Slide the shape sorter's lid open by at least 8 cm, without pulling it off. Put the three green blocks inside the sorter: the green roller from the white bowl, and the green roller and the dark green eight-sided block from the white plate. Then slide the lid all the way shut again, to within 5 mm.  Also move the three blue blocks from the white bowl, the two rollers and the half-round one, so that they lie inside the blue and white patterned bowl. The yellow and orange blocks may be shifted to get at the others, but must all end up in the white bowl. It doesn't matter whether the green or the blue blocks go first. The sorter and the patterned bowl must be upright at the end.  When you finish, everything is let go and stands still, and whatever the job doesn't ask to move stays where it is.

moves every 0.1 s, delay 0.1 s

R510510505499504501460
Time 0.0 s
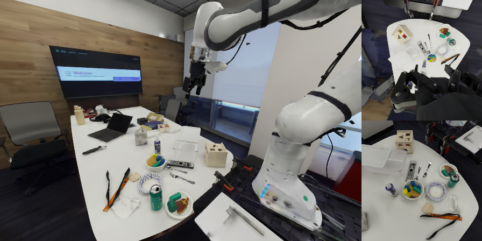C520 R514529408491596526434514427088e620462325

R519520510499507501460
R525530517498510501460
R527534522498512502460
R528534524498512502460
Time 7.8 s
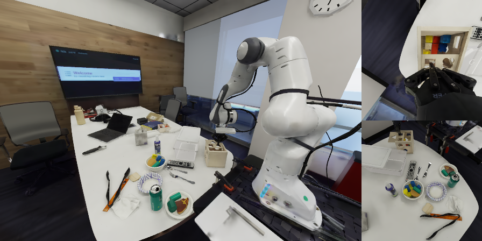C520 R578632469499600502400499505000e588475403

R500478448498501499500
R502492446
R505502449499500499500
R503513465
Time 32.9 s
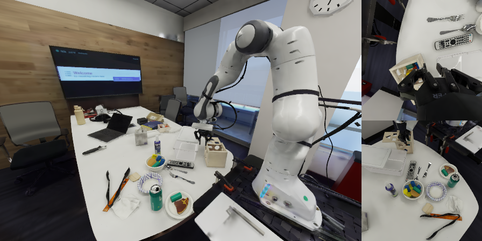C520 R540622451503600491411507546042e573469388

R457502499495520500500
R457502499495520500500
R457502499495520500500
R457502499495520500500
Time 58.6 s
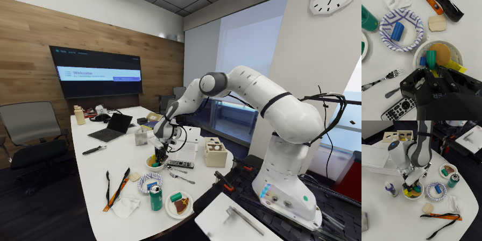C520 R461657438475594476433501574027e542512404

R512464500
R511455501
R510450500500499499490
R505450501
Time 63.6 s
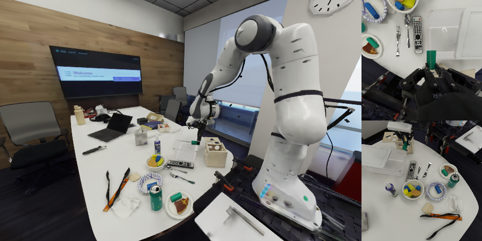C520 R536619452493600502526500597027e570467382

R542493507504517497490
R542493507504518497490
R542494509505518497490
R540495509505517497490
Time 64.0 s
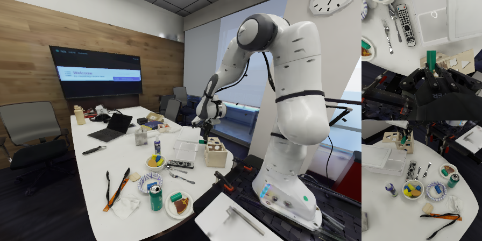C520 R552618455500600505546496589027e573465381

R527496507505511498490
R523497507504510499490
R519498508504509499490
R519498509504508499490
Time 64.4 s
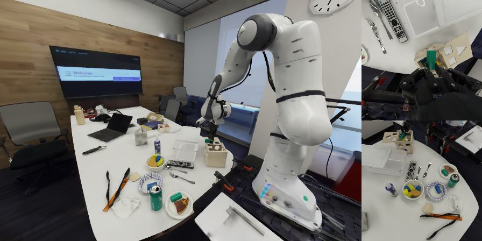C520 R561618456504600506557493582027e574465381

R518499510504507499490
R511499508504504499490
R509502508504502499490
R507504507504501499490
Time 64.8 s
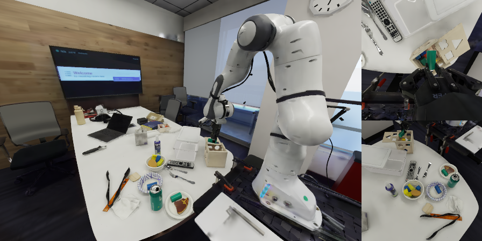C520 R567618457505600506563492577027e574465381

R507505508503500500490
R508506509503500500490
R509506510503500500490
R509507510503500500490
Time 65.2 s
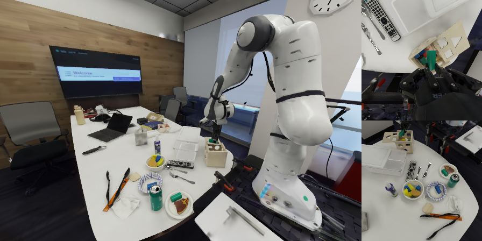C520 R569618457506600506564491576027e574465381

R506506510503499500490
R503505509503499501490
R500504509503498501490
R498503509503498501490
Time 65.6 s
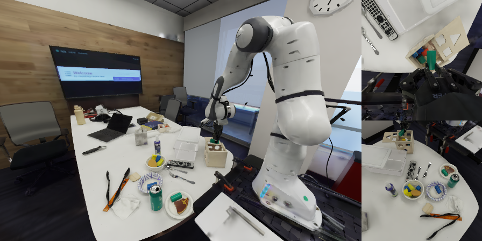C520 R571619458507600506566491575027e574466382

R498503509503498501490
R498503509503498501490
R499503507502498501490
R500502505
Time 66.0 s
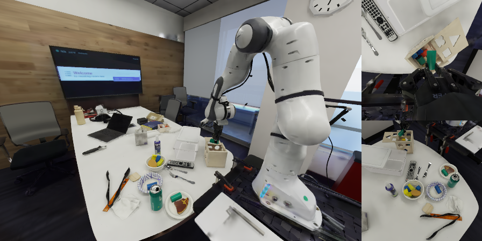C520 R571620459506599508565490575027e574466383

R500501504
R499500503
R498499502
hold
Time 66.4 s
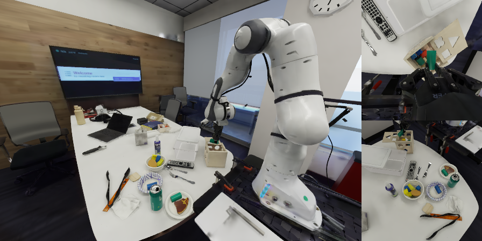C520 R571620460506599509564489576027e573466384

hold
hold
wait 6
R501514502
R501529505500500499490
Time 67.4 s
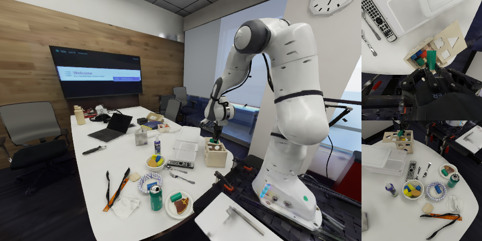C520 R570620460506599509564489576027e573467385

R502542507
R503549508
R504539508
R503536508
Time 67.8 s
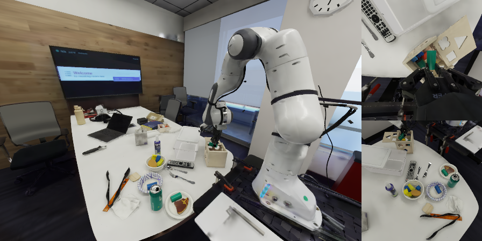C520 R570630460506600508565490576027e570472391

R501531509
R500525509
R501523508502499501490
R501520507
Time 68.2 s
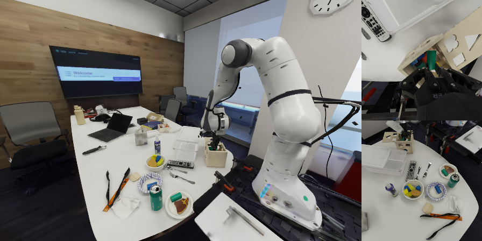C520 R570639460507599508564490576027e567479398

R501517506
R501515506
R501513506
R500510505
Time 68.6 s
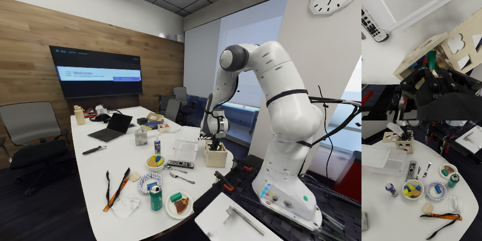C520 R570644461506599508564490576027e567482403

R501505502501499500514
R501500498501500500511
R501498498501500500511
R501497499501500500506
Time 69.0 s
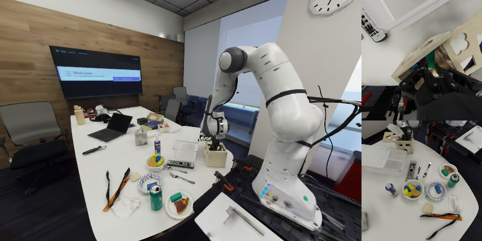C520 R570646461506600508565490576035e567484404

R501497499
R501497499
R501497499
R501497499
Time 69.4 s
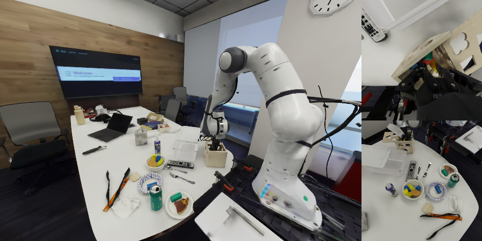C520 R570646461506600508565490576038e567484404

R501497499
R501497499
R501498498
R500498498
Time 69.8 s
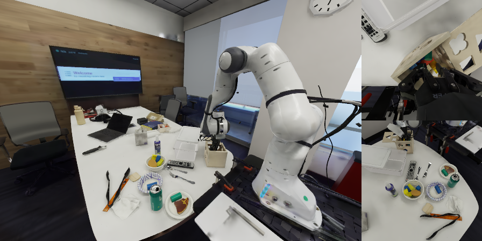C520 R571645461506599508565489576038e567484404

R500498498
R499498498
R499498499
R499498499
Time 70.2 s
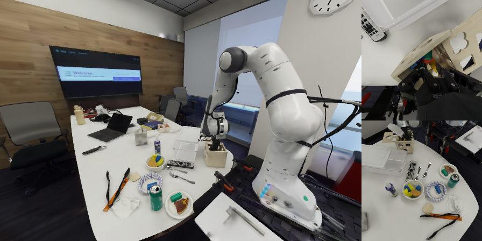C520 R571645461506599509564489576038e567484404

R499498500
hold
hold
hold
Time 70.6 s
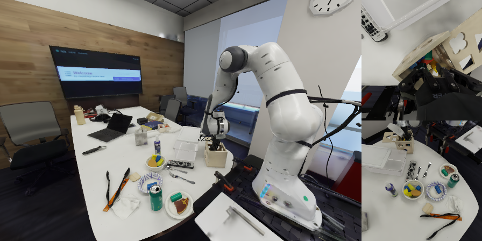C520 R571645461506599509564489576038e567483403

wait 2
R500486496
R500472492
R500452492
R500436491
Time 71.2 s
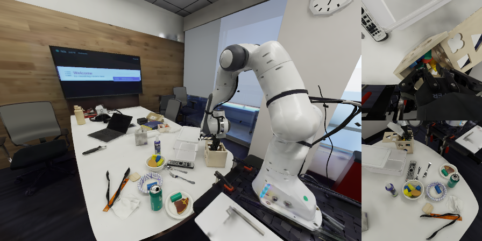C520 R571642460507599510564488576038e567480400

R491438492497498501500
R483446491497494502500
R474466492496487502500
R471482495496482500500
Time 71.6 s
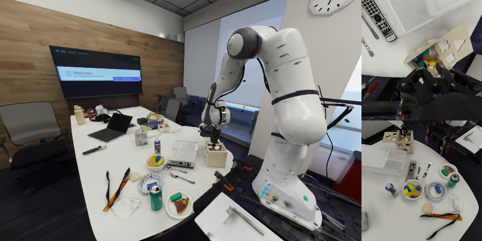C520 R567625460505599510560489579038e568470388

R471496497496478498500
R472504499496476497500
R470507500496474497500
R469507501496473497500
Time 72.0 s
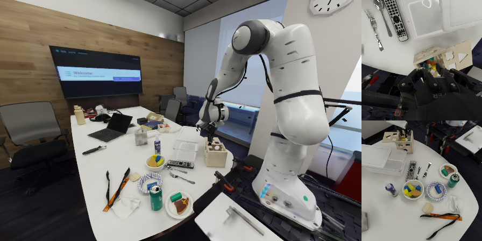C520 R557622457502600508542492591038e570468384

R469507502496473497500
R470507503496473497500
R470508504496474497500
R470508504496474497500
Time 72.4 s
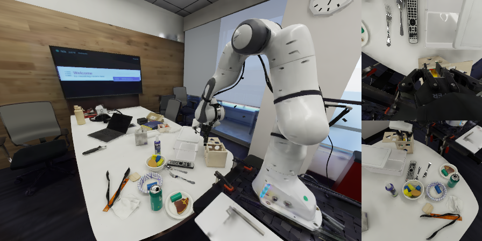C520 R546622454501600506515494599038e568468383

R470509504496473497500
R470509504496473497500
R470510504496473497500
R470510504496473496500
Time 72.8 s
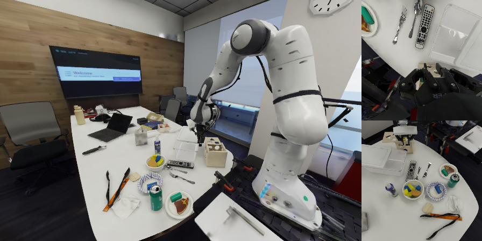C520 R536622452499600503488497599038e567469384

R470510504496474496500
R469511504496474496500
R469511504496474497500
R470511504496473497500
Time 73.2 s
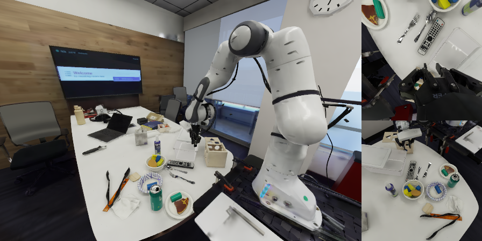C520 R525623450499600501462499593038e565471384

R470512504496473497500
R470512504496473496500
R469512504496473496500
R468512504496473496500
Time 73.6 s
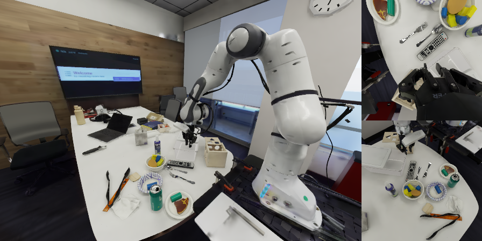C520 R515623447500600498438502579038e562473386

R468512504497474497500
R469512504497474497500
R469513504497474496500
R469513504496473496500
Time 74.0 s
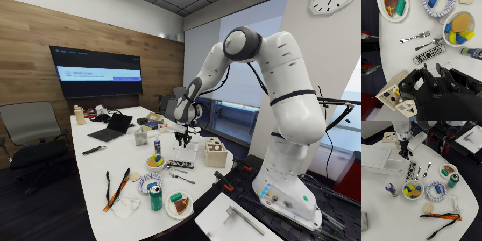C520 R504623445501600496419503559038e559475387

R468513504496473496500
R468513505497474496500
R468514505497474497500
R468514504497474497500
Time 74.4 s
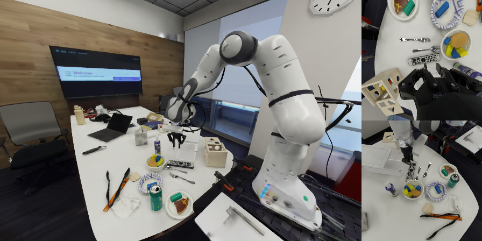C520 R493623443503600493406505535038e556478388

R468514504497474496500
R468514505497474496500
R468514506497474496500
R468515506497473496500
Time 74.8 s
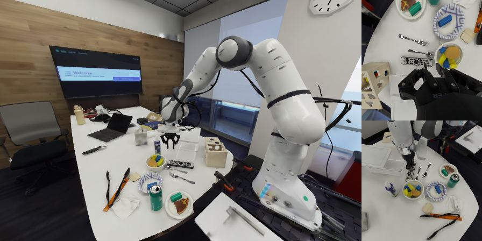C520 R483624440505600492400506508038e552482390

R468515506498474496500
R467515507498474497500
R467515507498474497500
R467515507498474497500
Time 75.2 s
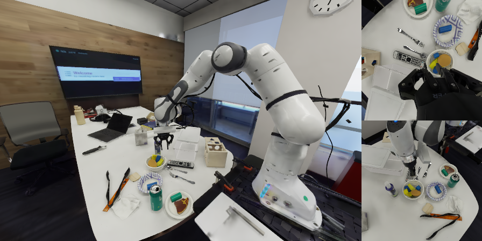C520 R473624437508599491402506480038e548487391

R468516507498474496500
R467517507498474496500
R470523508499478497500
R474527509500483497500
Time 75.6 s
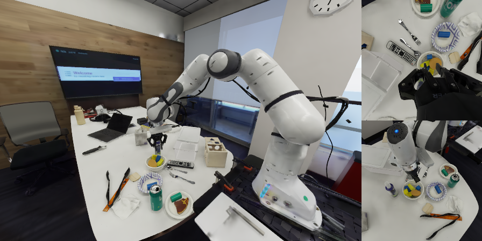C520 R461624435510599490412504452038e544494393

R481529510501488497500
R490530510501493497500
R498528510501497497500
R503525510502499496500
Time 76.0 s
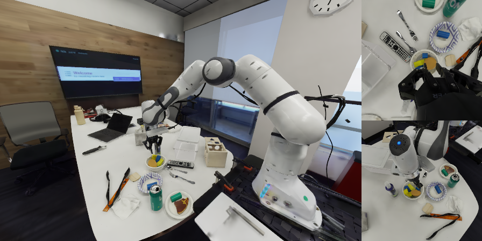C520 R456629434510599490417503444038e541500394

R504523510502500496500
R504521510502500497500
R504521510502500497500
R504522510502501497500
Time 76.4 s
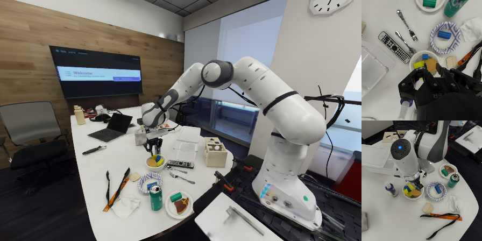C520 R457632433512599490418504443038e540502395

R503520510503501498500
R502518511503501498500
R501515512503501498500
R501514512503501498500
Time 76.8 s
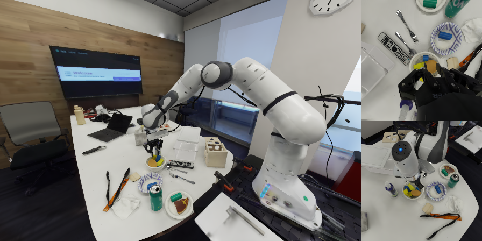C520 R458634433512599489418504443038e539503395

R501514512503501498500
R501514512503501498500
R501513511503501499500
R501510509
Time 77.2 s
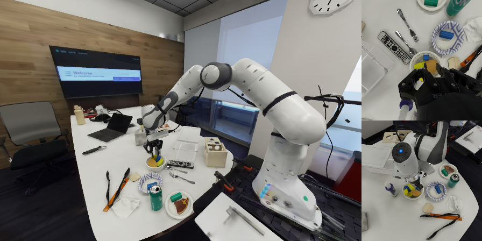C520 R458636434513599490418505443038e539504395

R500505507
R499501504
R499498502
R500497500
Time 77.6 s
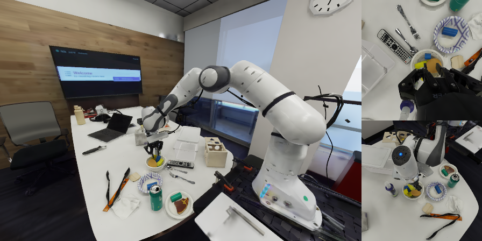C520 R458638436514599492418507444038e538507396

R501498499
R502498498
R502498498
R502498498
R502498498
R502498498
R502498498
R509502496501500501480
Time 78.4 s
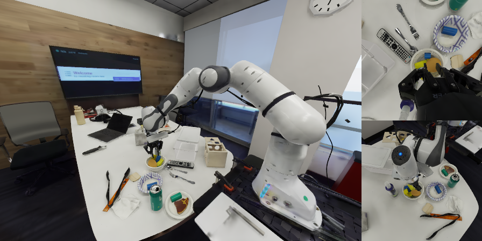C520 R458638436513599492418507444038e538507396

R516506494502500502480
R518515494503500503482
R518520495503500504492
R511527498503500503500
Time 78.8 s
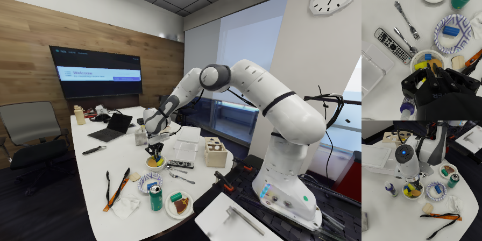C520 R459641435510599494417505444018e539506396

R506529500
R500529502
R497522503
R496522503
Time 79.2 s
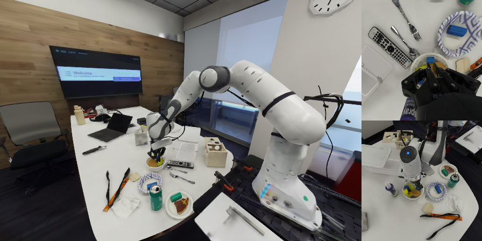C520 R462648434508600495417504444018e539507396

R495520504
R495520505
R495519505
R495518504
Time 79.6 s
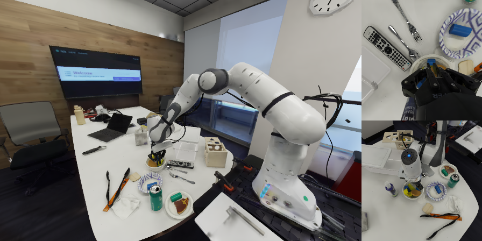C520 R463652433508600495417504444018e538509397

R495517504500499500500
R495514504
R496510503
R498507502
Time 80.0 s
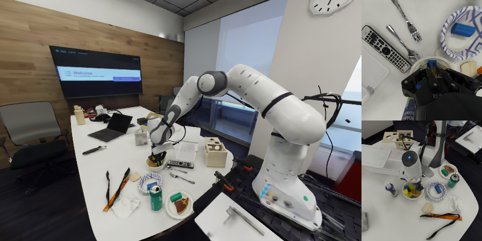C520 R463655433508599494417504444018e537511398

R499505502500499499500
R499505502
R499505502
R499505502
R499505502
R499504502
R498504502
R498502502
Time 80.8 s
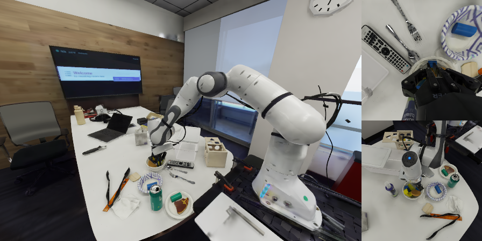C520 R463656433508599494417504444018e537512398

R499501501
hold
hold
R498501500500500500521
